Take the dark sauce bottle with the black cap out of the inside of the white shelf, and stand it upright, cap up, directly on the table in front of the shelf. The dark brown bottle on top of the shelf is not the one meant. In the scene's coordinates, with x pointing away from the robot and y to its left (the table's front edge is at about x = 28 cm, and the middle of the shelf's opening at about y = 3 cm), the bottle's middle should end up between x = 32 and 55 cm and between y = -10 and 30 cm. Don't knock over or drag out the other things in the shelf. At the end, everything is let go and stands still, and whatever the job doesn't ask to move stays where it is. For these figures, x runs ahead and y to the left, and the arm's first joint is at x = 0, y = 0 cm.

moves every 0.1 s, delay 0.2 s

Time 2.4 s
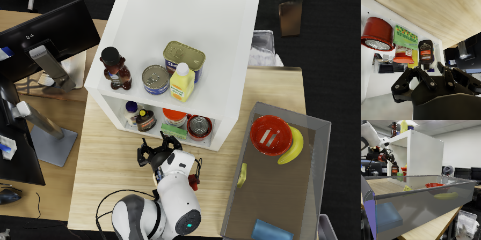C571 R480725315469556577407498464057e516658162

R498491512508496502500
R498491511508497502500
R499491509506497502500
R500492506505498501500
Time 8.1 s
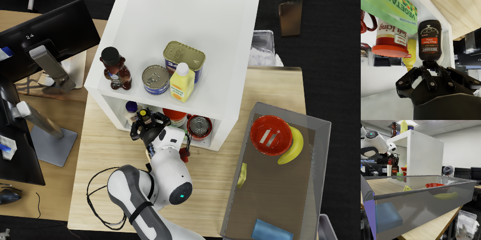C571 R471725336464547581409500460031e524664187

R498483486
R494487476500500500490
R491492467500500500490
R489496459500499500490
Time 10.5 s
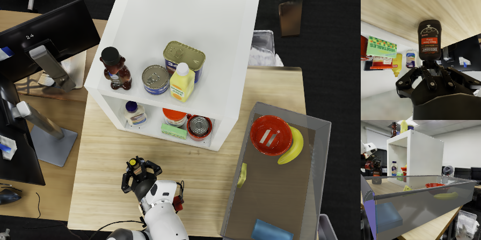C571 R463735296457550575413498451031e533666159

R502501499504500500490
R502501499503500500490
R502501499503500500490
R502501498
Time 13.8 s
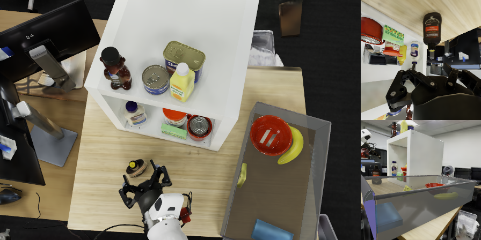C571 R470717288461548579412504453088e522667134

R497501493499500504500
R498500494499500504500
R498498495
R498498496
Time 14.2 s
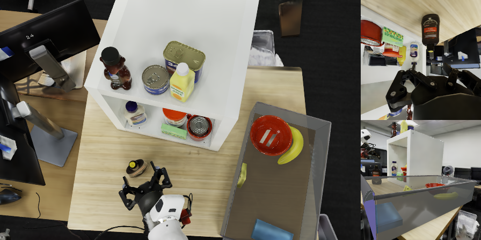C571 R469718287460548578411502454088e522668133

R498498498
hold
hold
hold
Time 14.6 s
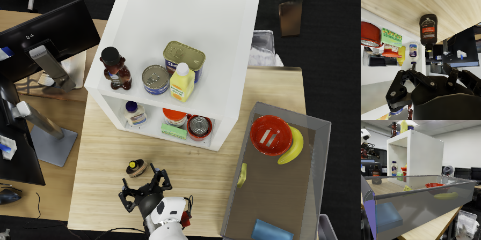C571 R469717286459547578412499453088e523669131

R500501502
R501501502
R501501502
R501501502
R501501502
R501501502
R501501502
R501501502
R501500502
R501499502
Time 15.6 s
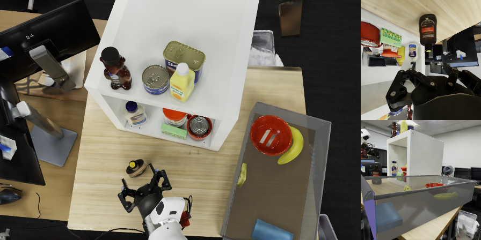C571 R469717286458547578412499453088e524669131

R500498502
R500498501
R500498501
R500498501
R500498501
hold
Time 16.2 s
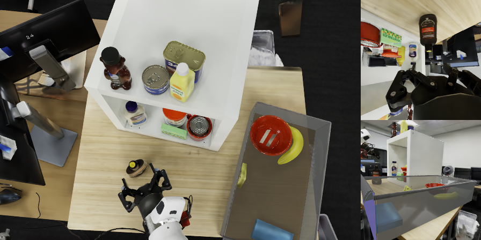C571 R469718286458547578412499453088e524669131

done
